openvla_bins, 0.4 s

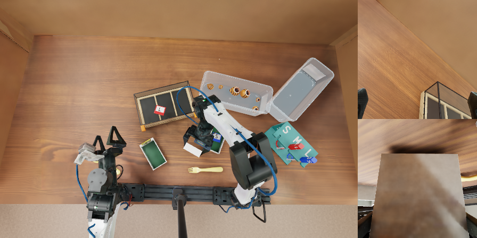R 62 125 779, -31 74 60, 87 47 -13, 70. L -277 59 688, -22 -90 38, 77 -40 -50, 94. Camera 862, 0 -20 -98

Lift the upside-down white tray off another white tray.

128 130 134 128 129 128 158 128 128 128 128 128 128 255
